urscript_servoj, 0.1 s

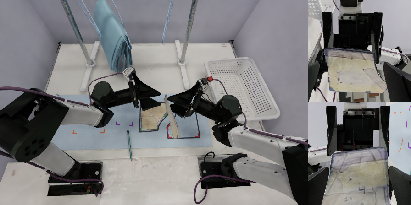R joints 19 75 14 61 -42 84, 235 -73 199, 47 88 0, 9 -5 -99, 86. L joints -31 101 32 75 45 -91, 253 -17 199, 23 -97 7, -7 5 100, 90. Camera -10 7 692, 44 -3 -90, -1 -100 3
servoj([0.3385, 1.3080, 0.2460, 1.0635, -0.7405, 1.4670]) # right
rq_move(14) # right
servoj([-0.5409, 1.7673, 0.5579, 1.3065, 0.7919, -1.5802]) # left
rq_move(2) # left

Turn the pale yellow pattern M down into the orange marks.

servoj([0.3373, 1.3036, 0.2477, 1.0611, -0.7418, 1.4661]) # right
rq_move(126) # right
servoj([-0.5548, 1.7856, 0.5891, 1.2870, 0.7885, -1.5681]) # left
rq_move(0) # left
